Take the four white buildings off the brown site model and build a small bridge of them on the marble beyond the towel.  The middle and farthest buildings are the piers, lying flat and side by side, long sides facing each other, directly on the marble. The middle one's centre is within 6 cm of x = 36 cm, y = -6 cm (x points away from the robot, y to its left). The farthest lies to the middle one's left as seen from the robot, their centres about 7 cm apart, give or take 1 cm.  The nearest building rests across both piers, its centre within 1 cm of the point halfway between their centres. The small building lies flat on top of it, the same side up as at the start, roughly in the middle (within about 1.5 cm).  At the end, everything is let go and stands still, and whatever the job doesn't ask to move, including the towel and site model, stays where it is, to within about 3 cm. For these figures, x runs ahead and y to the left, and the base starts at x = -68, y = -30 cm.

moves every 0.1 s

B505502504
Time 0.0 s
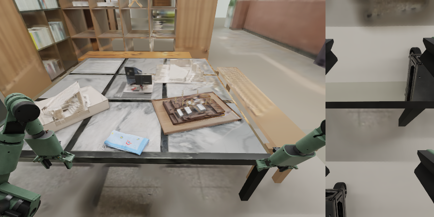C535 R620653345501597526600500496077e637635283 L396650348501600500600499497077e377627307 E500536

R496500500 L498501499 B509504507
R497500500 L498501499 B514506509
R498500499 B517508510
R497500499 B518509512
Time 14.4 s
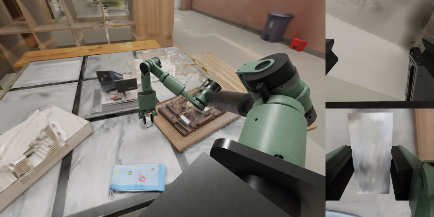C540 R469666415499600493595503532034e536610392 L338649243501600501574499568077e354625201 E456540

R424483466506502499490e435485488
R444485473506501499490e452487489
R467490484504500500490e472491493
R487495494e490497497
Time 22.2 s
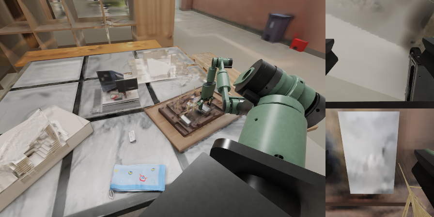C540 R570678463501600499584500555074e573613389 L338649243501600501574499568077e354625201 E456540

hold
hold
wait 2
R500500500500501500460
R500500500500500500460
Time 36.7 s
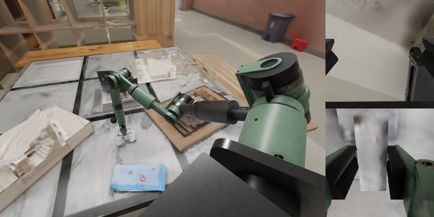C540 R440677403501600501470500596028e506612372 L338649243501600501574499568077e355625201 E456540

R502525498e505509493
R501504499
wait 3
R500501500
R500502500
R500503500
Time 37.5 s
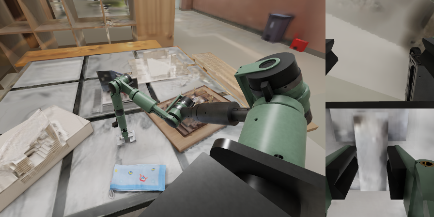C540 R440681402501600501470500595028e508614370 L338649243501600501574499568077e355625201 E456540

R500503500
R500502500
R500502500
R500503500
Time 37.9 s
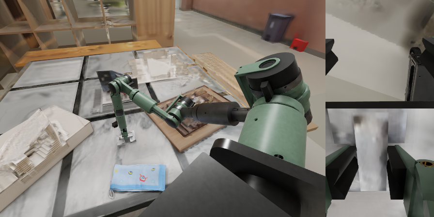C540 R440681402500600501470499595028e508614370 L338649243501600501574499568077e355625201 E456540

R500502500
hold
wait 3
R500494500500500500532
R500488500500500500532
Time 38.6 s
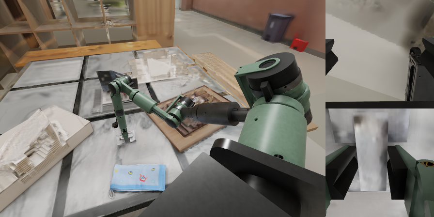C540 R440681402501600500470500595038e507614370 L338649243501600501574499568077e355625201 E456540

R500486500500500500530
R500486501500500500512
R500486500
R500486500
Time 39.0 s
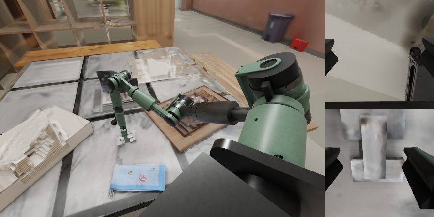C540 R440675402501600501469500595059e506613371 L338649243501600501574499568077e355625201 E456540

R500486500
R500486500
R500492501
hold
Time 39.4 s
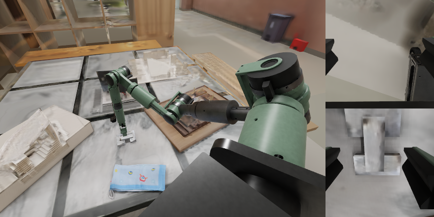C540 R440671402501600501470500595059e506611372 L338649243501600501574499568077e355625201 E456540

hold
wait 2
R509501511499504500500e506500505
R534503541498516499500e520500518
R569504576498531498500e539498533
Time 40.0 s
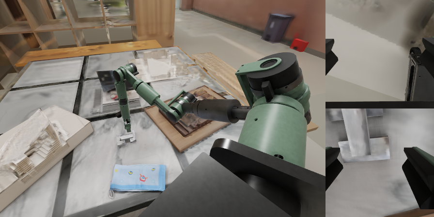C540 R450671414501600499487501599059e512611377 L338649243501600501574499568077e354625201 E456540

R603501599499542497500e556495544
R629492607499548498500e569488547
R581493563500529499500e543491528
R586486557501529499500e545487525
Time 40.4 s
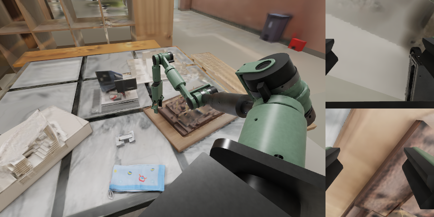C540 R492668449502600497542502591059e535606393 L338649243501600500573499568077e354626200 E456540

R622474571502541499500e564478532
R631464568503541499500e568472530
R605466547503532500500e555475521
R563476526503519500500e533484511
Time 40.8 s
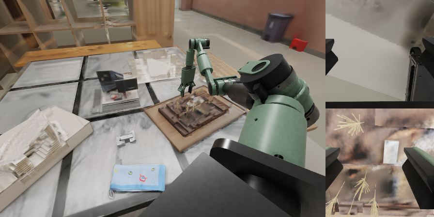C540 R539655473501600500582499557059e557597403 L338649243501600500574499567077e354625201 E456540

R523490510501506500500e513494503
R504499501
hold
hold
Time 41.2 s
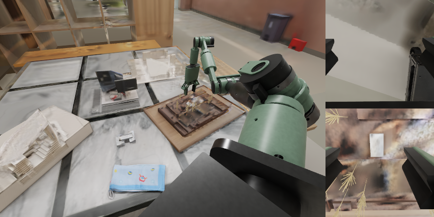C540 R542654474501600500584499554059e560597403 L338649243501600500574499567077e354625201 E456540

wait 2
R501522500e503509494
R504564498e507524485
R506572494500499500500e508527482
R505536495e505515490
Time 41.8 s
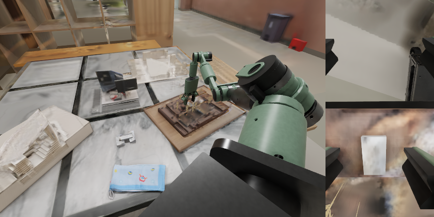C540 R544675472501600499583499555059e562603399 L338649243501600500574499567077e354625201 E456540

R502508497
hold
hold
hold
R500500500500500500460
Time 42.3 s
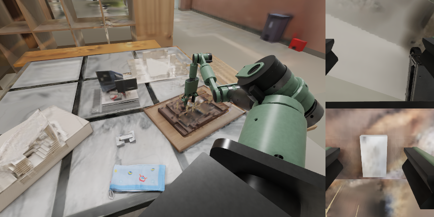C540 R544676472501600499583499555054e562604399 L338649243501600500574499567077e354625201 E456540

R500500500500500500460
R500500500500500500460
R500500500500500500471
R500500500500500500477
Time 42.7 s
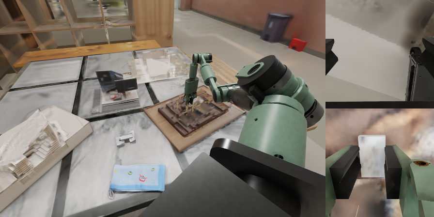C540 R544676472501600499583499555023e562604399 L338649243501600500574499567077e354625201 E456540

R500500500500500500477
R499482501500500500477e500494504
R499444503e499482512
R500418502e498473517
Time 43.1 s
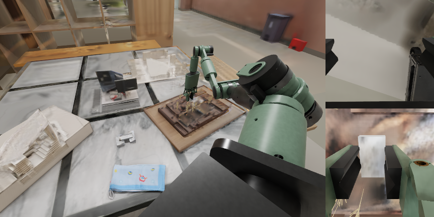C540 R543661472500600499583500555023e562600401 L338649243501600500574499567077e354625201 E456540

R500433500e498477514
R500471499e499490506
R500495500
hold
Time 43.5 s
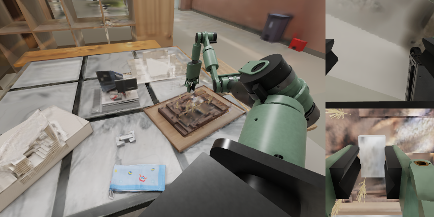C540 R544648473500600501584499555023e561595404 L338649243501600500574499567077e354625201 E456540

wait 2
R487504495499496500490e494503499
R453514482498486500490e475511494
R410523462497473501490e452520486
R375526440496462501490e432523477
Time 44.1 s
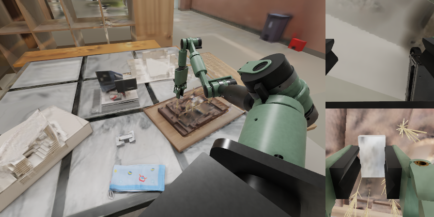C540 R517655461501600497564502577023e548600400 L338649243501600500574499567077e354625201 E456540

R356519420497455501490e420520469
R354508403499450502490e418515461
R416502439500471502490e452507475
R425495437501473501490e456502473
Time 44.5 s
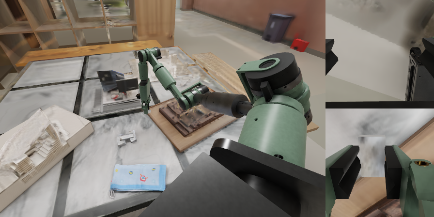C540 R468659430501600496511503599024e520606387 L338649243501600500574499568077e355625201 E456540

R409489415503462501490e444500464
R418487414503465502490e450499463
R453491446502479501490e470498476
R483496479501492501490e489499491
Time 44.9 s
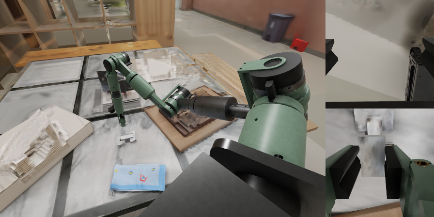C540 R440654402500600500470500595024e503606376 L338649243501600500573499568077e354626200 E456540

R497498496
hold
hold
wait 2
R498515500e502504498
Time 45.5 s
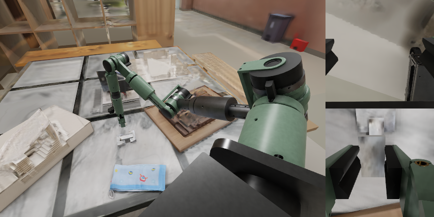C540 R440655402500600501470499595024e504607375 L338649243501600500573499568077e354626200 E456540

R497547500e508515492
R499569498e513523487
R501557497e510518489
R501524498e504507495
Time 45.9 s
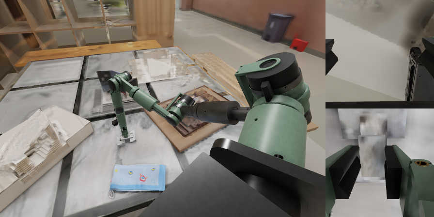C540 R441678402501600500470500596024e508614372 L338649243501600500573499568077e354626200 E456540

R500504499
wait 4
R500501500
R500502500
R500502501
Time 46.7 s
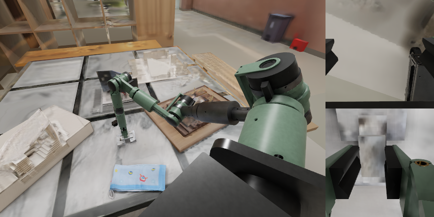C540 R440678402500600501470499595024e508614372 L338649243501600500573499568077e354626200 E456540

R500503500
R500502500
R500502500
R500503500
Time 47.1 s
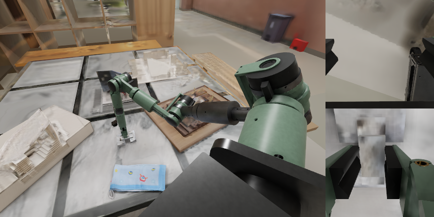C540 R440679402500600501470499595024e508614371 L338649243501600500573499568077e354626200 E456540

hold
hold
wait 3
R500494500500500500537
R500488500500500500537
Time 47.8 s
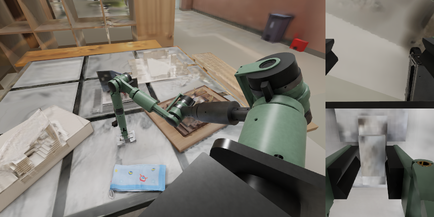C540 R440678402500600501470500595035e508614371 L338649243501600500573499568077e354626200 E456540

R500485501500500500533
R500485501500500500514
R500486500
R499486500
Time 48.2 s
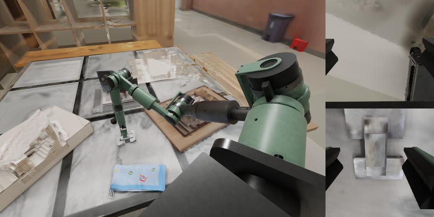C540 R440672401501600500469500595059e507612372 L338649243501600500573499568077e354626200 E456540

R499486500
R500486501
R500492501
R500498500
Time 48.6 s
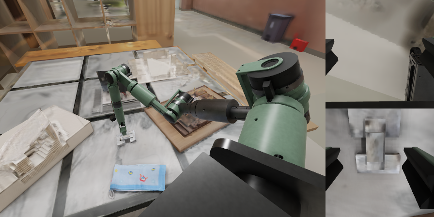C540 R440668401500600501469500595059e506610373 L338649243501600500573499568077e354626200 E456540

hold
hold
hold
hold
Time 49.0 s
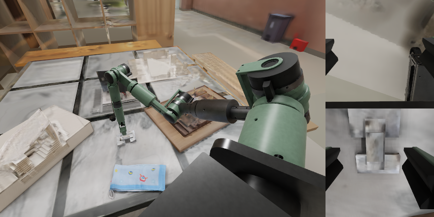C540 R440668401500600501469499595059e506610373 L338649243501600500573499568077e354626200 E456540

hold
hold
hold
hold
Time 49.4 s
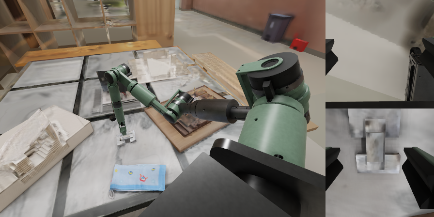C540 R440668401500600501469499595059e506610373 L338649243501600500573499568077e354626200 E456540

hold
hold
hold
hold
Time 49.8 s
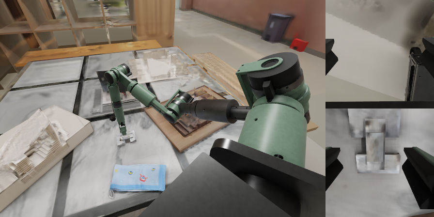C540 R440668401500600501469499595059e506610373 L338649243501600500573499568077e354626200 E456540

done
